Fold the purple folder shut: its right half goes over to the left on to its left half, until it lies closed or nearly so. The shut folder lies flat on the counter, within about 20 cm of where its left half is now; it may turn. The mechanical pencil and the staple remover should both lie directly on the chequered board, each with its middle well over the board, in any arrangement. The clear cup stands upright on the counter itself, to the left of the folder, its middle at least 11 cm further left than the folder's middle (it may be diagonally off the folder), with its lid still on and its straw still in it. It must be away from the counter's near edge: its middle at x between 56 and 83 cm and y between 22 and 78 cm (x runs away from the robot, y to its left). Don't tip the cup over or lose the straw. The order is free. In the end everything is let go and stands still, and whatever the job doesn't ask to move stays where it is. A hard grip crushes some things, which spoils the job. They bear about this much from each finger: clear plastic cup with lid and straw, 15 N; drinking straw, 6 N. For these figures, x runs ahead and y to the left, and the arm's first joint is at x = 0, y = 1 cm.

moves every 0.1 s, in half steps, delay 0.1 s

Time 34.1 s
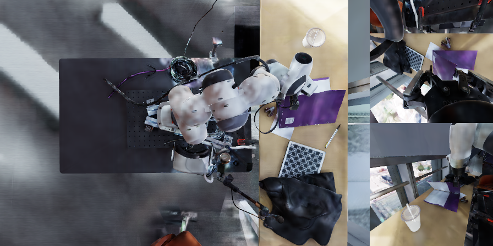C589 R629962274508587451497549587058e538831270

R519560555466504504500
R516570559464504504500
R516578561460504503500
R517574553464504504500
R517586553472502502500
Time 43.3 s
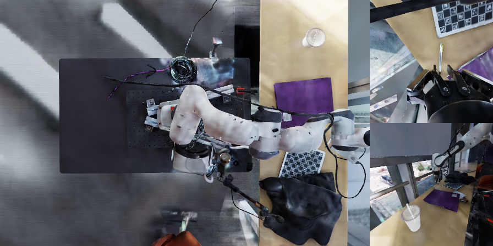C589 R696991233499600499416500554036e583887239

R496500500
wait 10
R498496498
R500496498
R494514498500502498500
R490530495
R492532496
R498536496
R504536496498504494500
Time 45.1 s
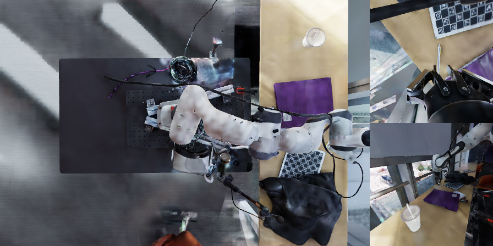C589 R693994233498600500416498554036e582886239

R510536499498504494500
R512536499498504494500
R514532499498504494500
R516532499498504494500
R518532499498504494500
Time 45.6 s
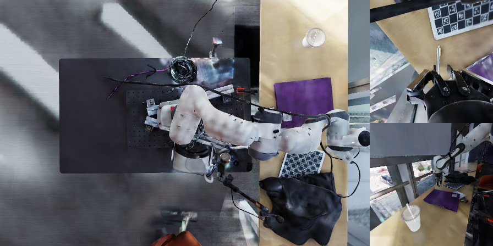C589 R692998233498600500416498554036e582887238

R518532499498504494500
R518534499498504494500
R520528497498504494500
R520522497498504494500
R522518497496504494500
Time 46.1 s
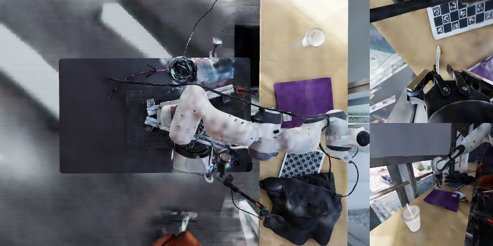C589 R691999233498600500416498554036e583888238

R522514497496504494500
R524514498496504494500
R524514498496504494500
R520514497496504494500
R516512497
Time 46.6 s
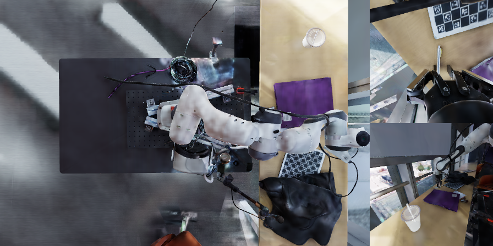C589 R693999233499600500416499555036e583889238

R510506497
R506502496
hold
hold
hold
